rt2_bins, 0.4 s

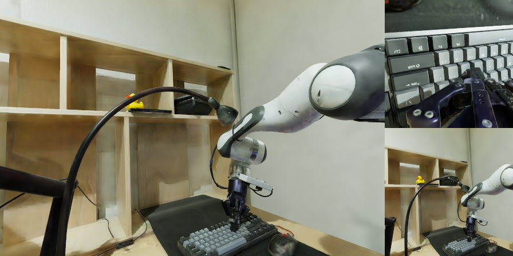R 686 -145 47, -16 43 -89, 14 90 41, 0. Camera 239 328 370, 82 -57 7, -57 -82 -5

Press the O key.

0 131 137 163 127 128 128 255
